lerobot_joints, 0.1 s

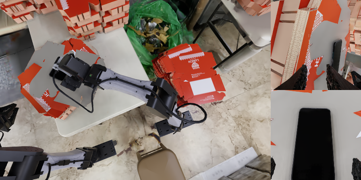R joints 47 116 101 -26 0 -1, 389 190 350, 52 55 -65, 73 -68 1, 93. L joints 56 110 94 -70 55 0, 320 464 346, 70 -42 -58, 45 -37 81, 26. Camera 42 -11 984, 25 -9 -96, -34 -94 0
{"right_j1.pos": 47.2, "right_j2.pos": 116.2, "right_j3.pos": 101.1, "right_j4.pos": -25.7, "right_j5.pos": -0.1, "right_j6.pos": -0.6, "right_grip.pos": 99, "left_j1.pos": 56.5, "left_j2.pos": 109.7, "left_j3.pos": 94.0, "left_j4.pos": -70.0, "left_j5.pos": 54.9, "left_j6.pos": -0.2, "left_grip.pos": 28}

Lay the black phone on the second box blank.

{"right_j1.pos": 47.2, "right_j2.pos": 115.7, "right_j3.pos": 101.7, "right_j4.pos": -28.1, "right_j5.pos": -0.2, "right_j6.pos": -0.5, "right_grip.pos": 100, "left_j1.pos": 56.5, "left_j2.pos": 109.7, "left_j3.pos": 94.0, "left_j4.pos": -70.0, "left_j5.pos": 54.9, "left_j6.pos": -0.2, "left_grip.pos": 28}
